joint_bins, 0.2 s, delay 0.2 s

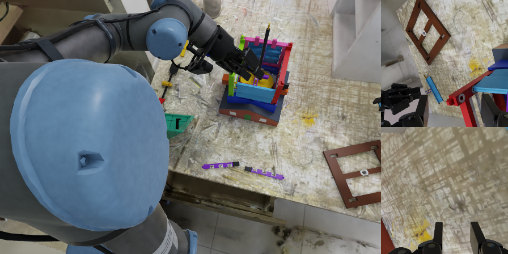R joints -103 -124 -110 -30 119 18, 575 -396 126, 19 45 -87, -45 -75 -49, 26. L joints -82 -105 -110 -74 45 -142, 509 5 289, -12 -74 -67, 33 60 -72, 50. Camera 91 7 885, 36 21 -91, 23 -96 -13

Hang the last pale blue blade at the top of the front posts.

125 124 137 116 126 135 76 131 125 132 111 122 145 146
